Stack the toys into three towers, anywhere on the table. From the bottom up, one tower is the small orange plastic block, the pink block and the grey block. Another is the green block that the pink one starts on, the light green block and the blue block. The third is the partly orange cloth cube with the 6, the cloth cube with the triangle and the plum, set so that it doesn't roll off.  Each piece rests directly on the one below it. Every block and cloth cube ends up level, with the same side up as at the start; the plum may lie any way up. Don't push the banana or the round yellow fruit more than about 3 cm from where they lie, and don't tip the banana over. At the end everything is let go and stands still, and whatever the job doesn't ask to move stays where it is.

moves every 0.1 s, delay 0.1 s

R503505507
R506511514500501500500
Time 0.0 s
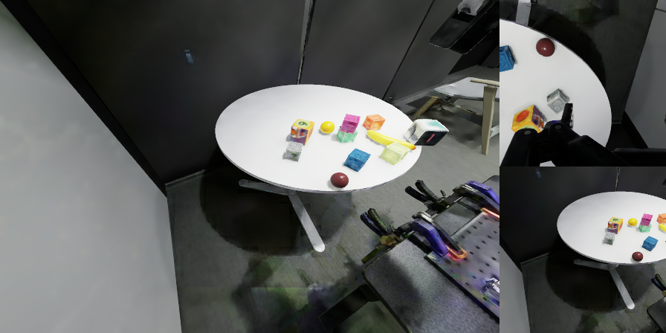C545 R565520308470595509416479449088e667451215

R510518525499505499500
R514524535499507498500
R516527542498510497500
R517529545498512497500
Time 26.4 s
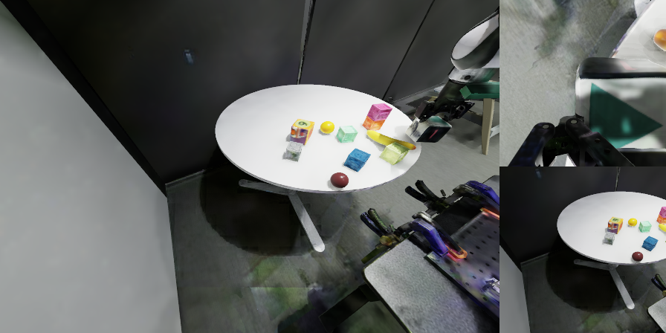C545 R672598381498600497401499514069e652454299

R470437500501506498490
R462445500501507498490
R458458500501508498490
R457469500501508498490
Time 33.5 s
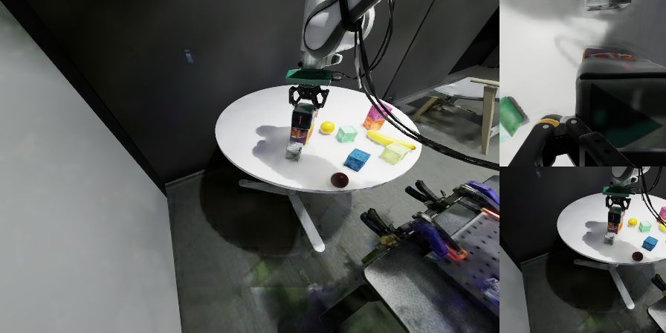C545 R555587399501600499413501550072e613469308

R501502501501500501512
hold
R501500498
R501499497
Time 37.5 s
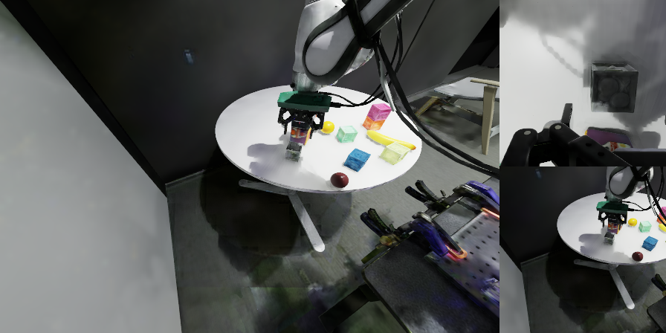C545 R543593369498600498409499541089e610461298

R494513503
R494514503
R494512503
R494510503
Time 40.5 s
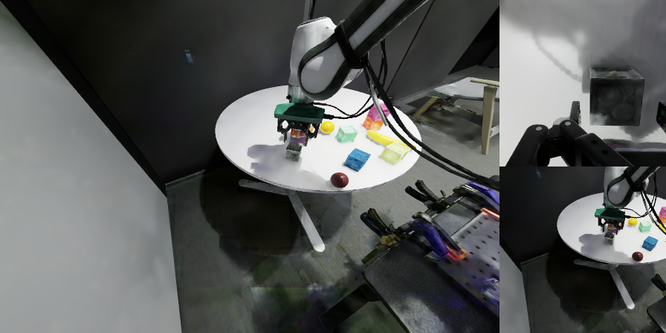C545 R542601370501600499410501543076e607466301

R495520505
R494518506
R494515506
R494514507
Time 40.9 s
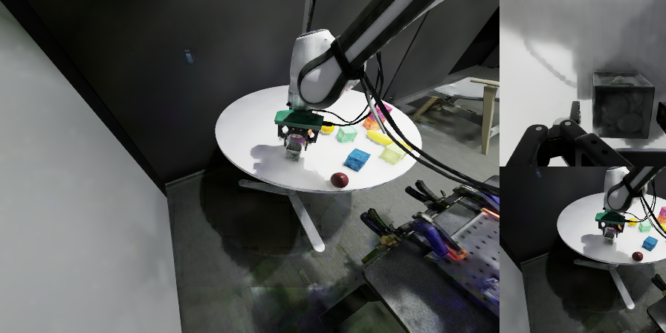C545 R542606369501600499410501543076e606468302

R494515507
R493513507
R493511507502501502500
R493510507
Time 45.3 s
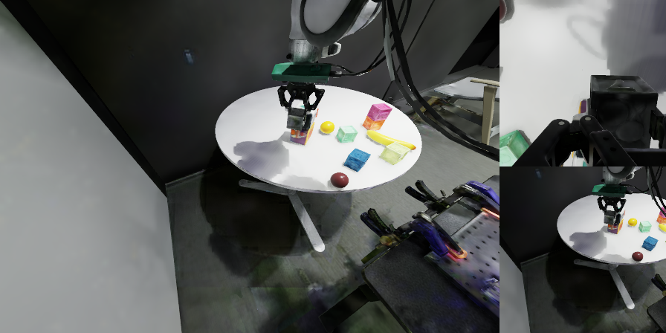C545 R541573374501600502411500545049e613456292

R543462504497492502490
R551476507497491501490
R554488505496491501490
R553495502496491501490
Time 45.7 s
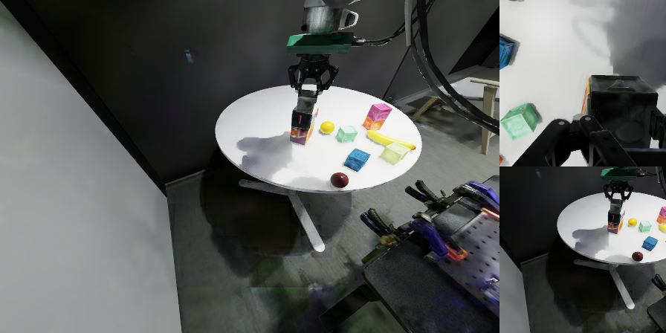C545 R551562379501600503408500540049e618452289

R551498501496491501490
R550499501497490502490
R549499502497490502490
R548499503498490503490
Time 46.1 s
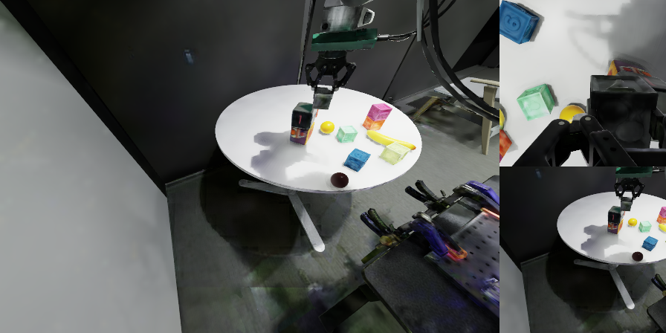C545 R567564385503600501405502532049e622451290

R547499504499491503490
R546499504499491504490
R545500504499491504490
R545500505499490504490
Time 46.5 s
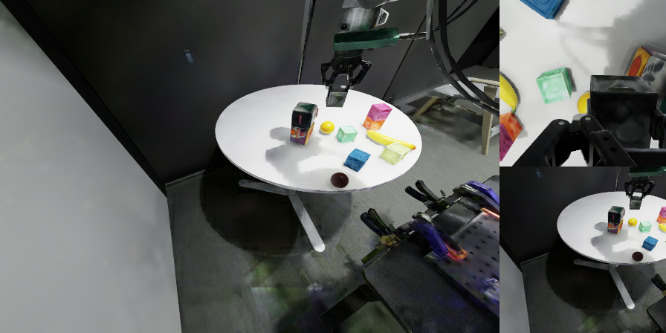C545 R579565389503600500403503526049e625450291

R545500506499490503490
R544500506500490503490
R543501507500491504490
R542502507500491504490
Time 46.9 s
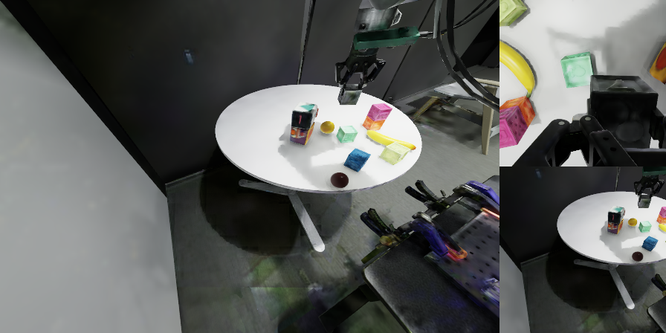C545 R593567394503600500402503518049e629450292

R543503508499491504490
R542504509499490503490
R542505511500490503490
R540506513500490504490
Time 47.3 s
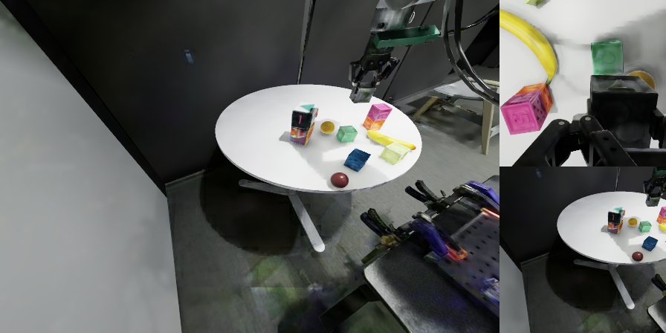C545 R607568398503600500401503511049e632451293

R540506514500491504490
R540505515500491504490
R540505517500491503490
R540505518500491503490
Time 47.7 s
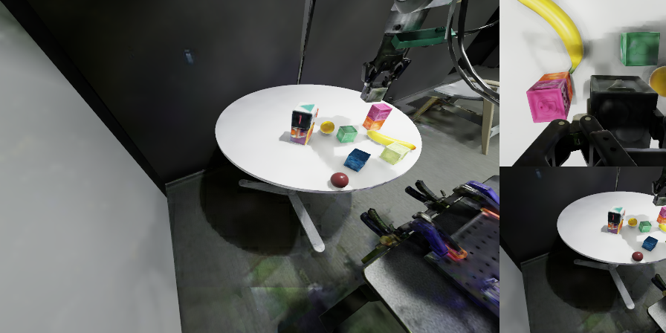C545 R621570402503600500400503504049e635452296

R537506518500491504490
R533506517500492504490
R526505514500493504490
R520506511500494504490
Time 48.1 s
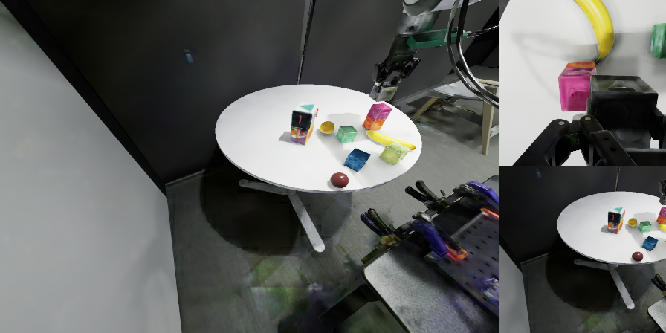C545 R633573407503600499400503497049e638454300

R515506509500495504490
R512505507500496503490
R510504506500497503490
R508503506501497503490
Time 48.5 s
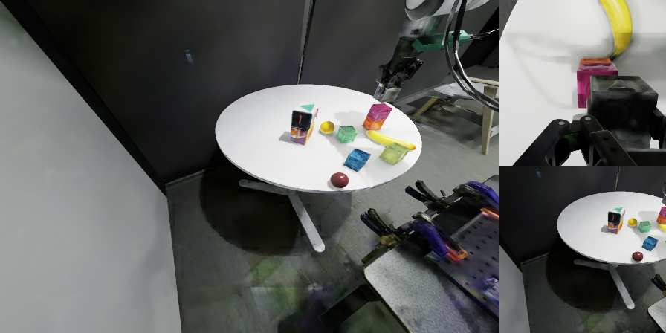C545 R639575410503600499400503494049e639456303

R505501504501497504490
R504502503501497504490
R503503502501498504490
R503504502501498504490
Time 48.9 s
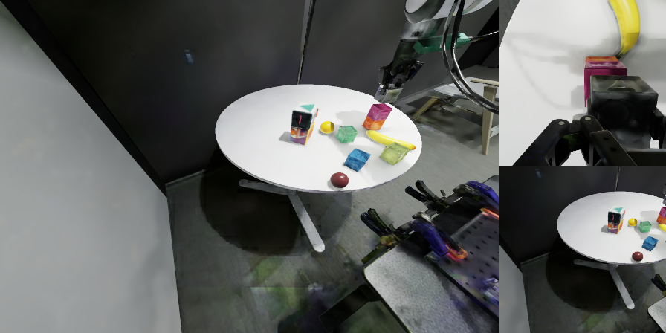C545 R641577411503600499400503493049e640457304

R502505502501498503490
R501503502501498503490
R500500501501498503490
R500498501501498503490
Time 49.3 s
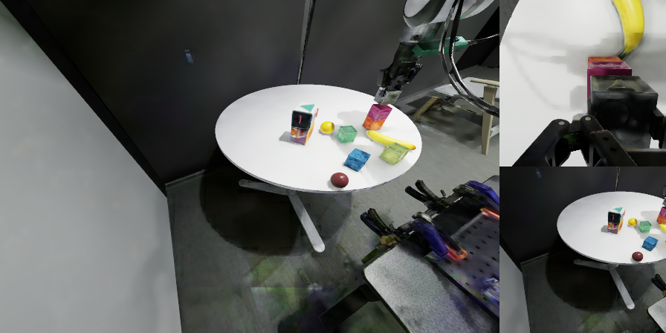C545 R642579411503600499400503493049e640458305

R500497501501498503490
R500496501501498503490
R500496500501498503490
R500497500500499503490
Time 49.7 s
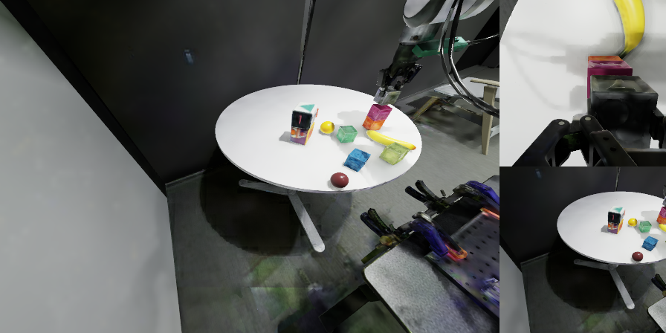C545 R642579411502600499400502492049e640458305

R499497499
R498498498
R497498498
R497498498
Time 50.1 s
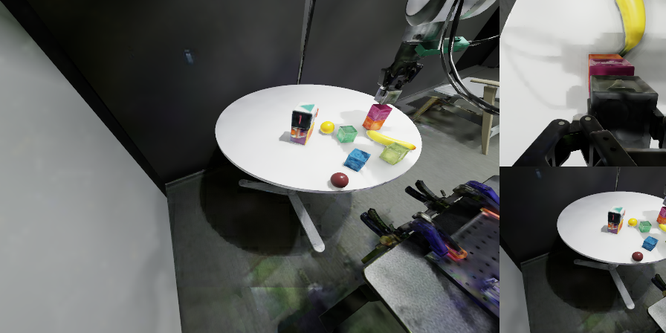C545 R642579412501600500400501491049e641458305

R498498498
R499498498
R500498498
R500498497
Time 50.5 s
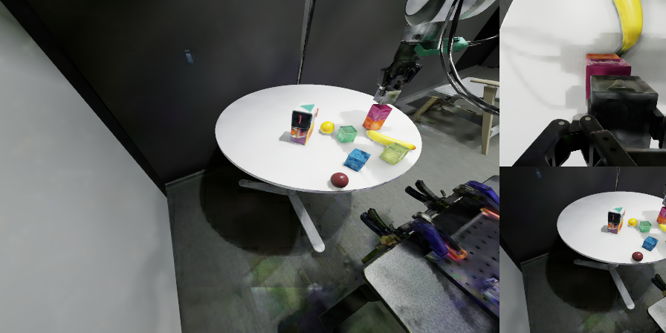C545 R641578412500600500400500491049e641458305

R501499497
R500499497
R500500497
R500500497
R500500498
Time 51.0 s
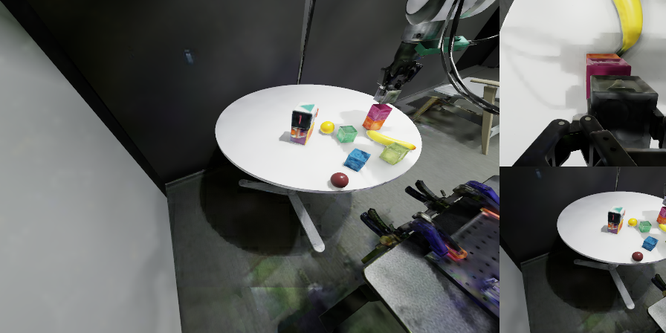C545 R642578412500600500400500491049e641458305

hold
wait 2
R501503499501500500490
R503506500
R503506500
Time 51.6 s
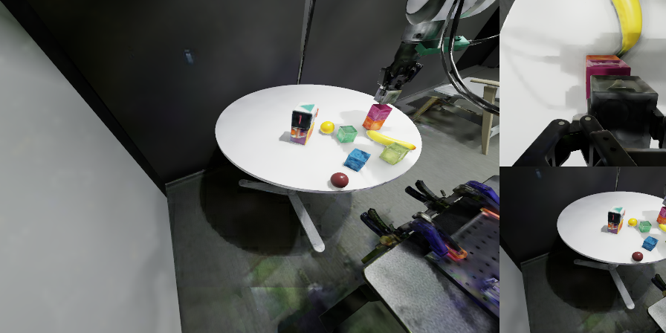C545 R642578411500600499400500491049e641458305

R503508501
R503510501
R502510502
R501509504
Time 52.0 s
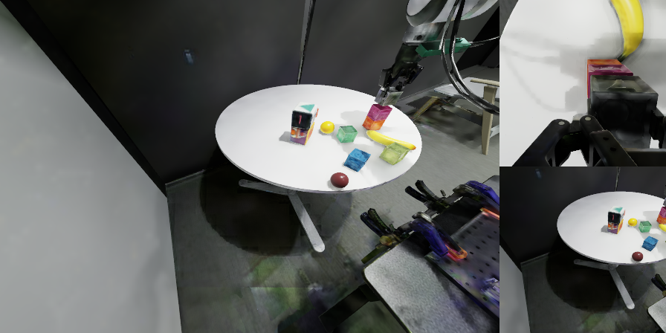C545 R642580410500600498400500492049e641458305

R501509505503499500490
R501508506503499500490
R500509507503499500490
R500508507503499500490
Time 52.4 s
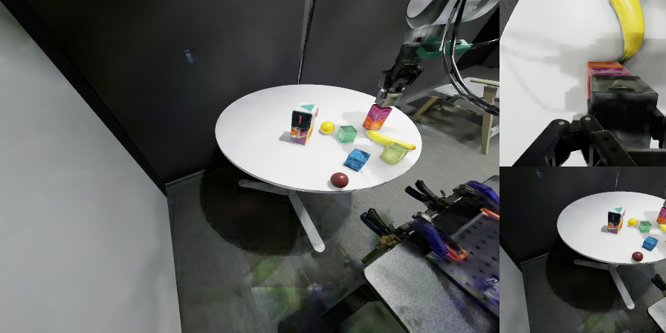C545 R642580409500600498400500492049e641458305

R500508507503499500490
R501508507503499500490
R501508507
R501507507503499500528
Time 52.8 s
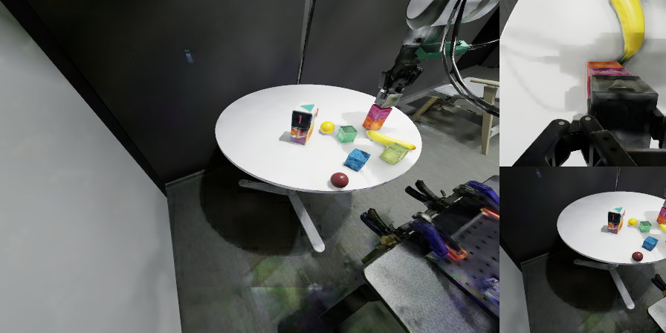C545 R642581409500600498400500492049e641458305

R501507507503499500528
R501506506502499500528
R500505504501499500520
R500503503500499500510
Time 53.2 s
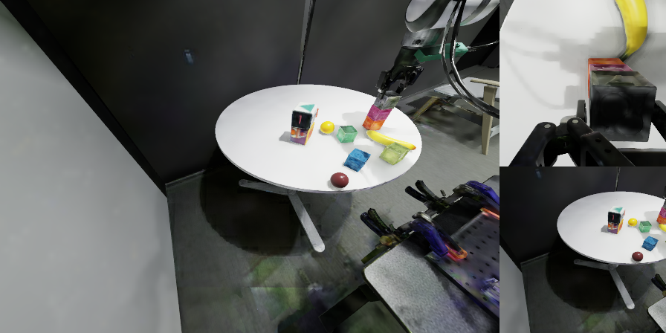C545 R642582410500600500400500491071e641458306

R500501502
R500500502
R500499502
R500499502
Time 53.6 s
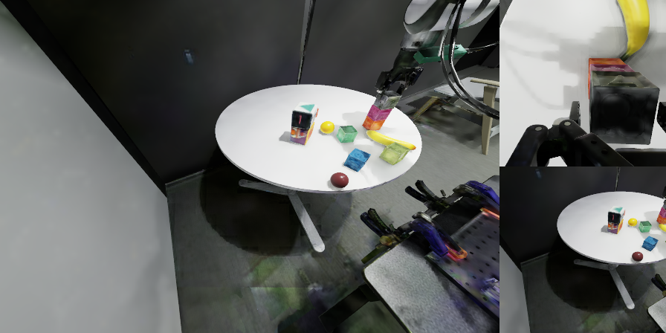C545 R642583411500600500400500490077e641459306

R500499502
hold
hold
hold
hold
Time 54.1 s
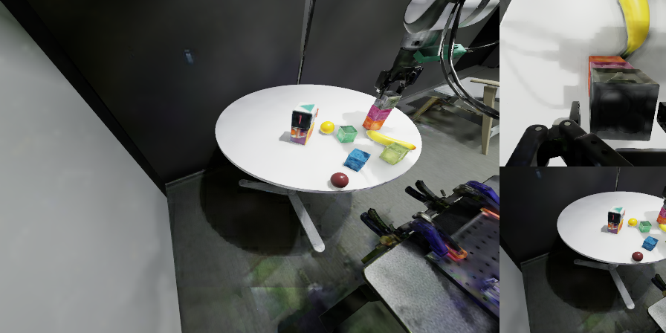C545 R642582411500600501400500490077e641459306

hold
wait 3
R500490496499501500512
R500481494498501500512
R499467487498500500509
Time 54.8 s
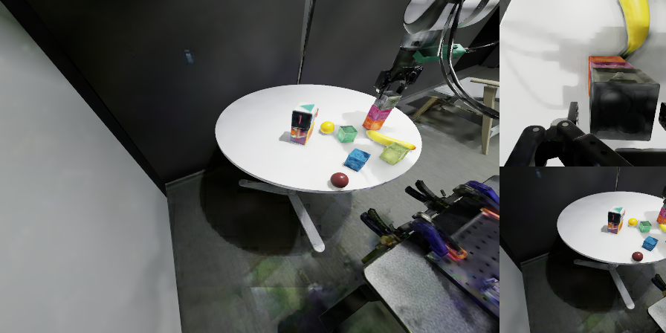C545 R642582411500600500400500490084e641459306

R498456480498499500500
R495464468499496500500
R493478457500493500500
R492498448500491500500
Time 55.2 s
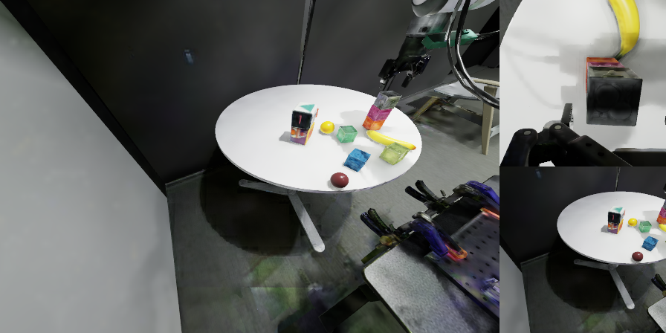C545 R642573409499600499401499489089e641455302

R491512444500490499500
R491518446502490499500
R491520449503490499500
R492520450504490499500
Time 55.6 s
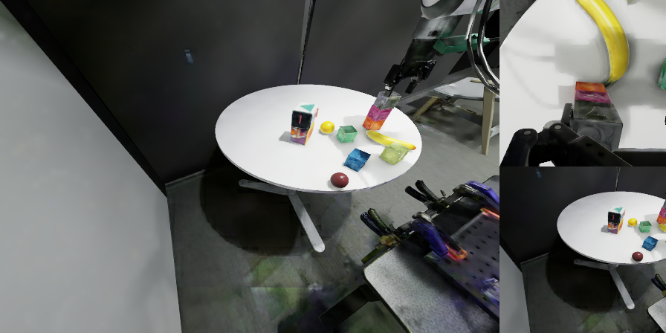C545 R639577396498600497402498480089e641451295

R492518450504489498500
R492517450504489498500
R492517449503489498500
R492517449503489498500
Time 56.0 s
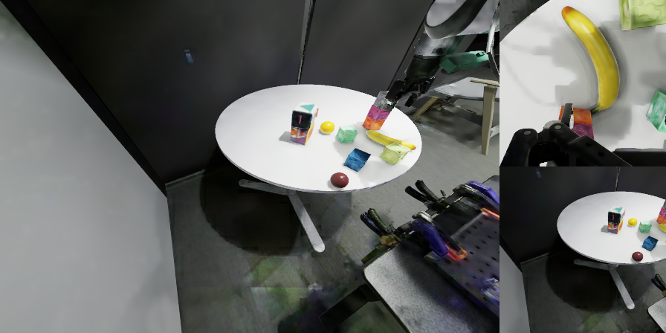C545 R636584385498600497404498471089e641448291

R493517449503489498500
R493516451503489498500
R494513455503490499500
R495509462503491499500
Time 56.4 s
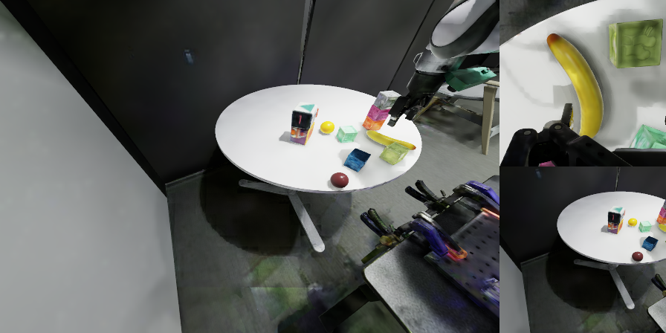C545 R634592371499600497408497461089e640446288

R496506468503493499500
R496504473504494499500
R496503477504495499500
R497502480503496499500
